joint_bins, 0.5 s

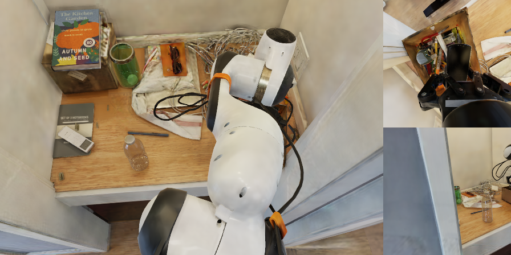R joints -29 55 10 -61 -9 110 10, 687 -290 121, -10 5 -99, 48 88 0, 63. Camera 235 -110 943, 46 1 -89, 1 -100 0

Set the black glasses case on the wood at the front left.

127 79 141 62 125 151 93 66
